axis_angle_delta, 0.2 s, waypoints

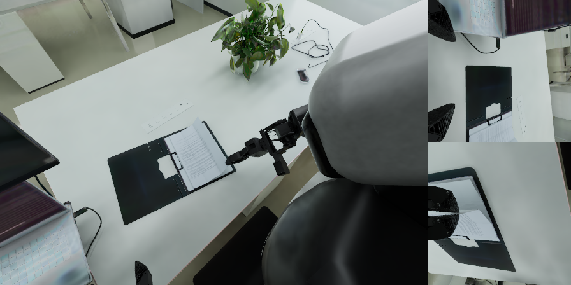R 356 -113 82, 41 60 -69, 18 69 70, 1. L 270 345 254, 79 -20 -57, -26 -97 -2, 92. Camera 115 178 798, 41 -37 -83, -67 -75 0

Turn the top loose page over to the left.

right position: -0.1 -0.3 0.1; gripper: 0.0
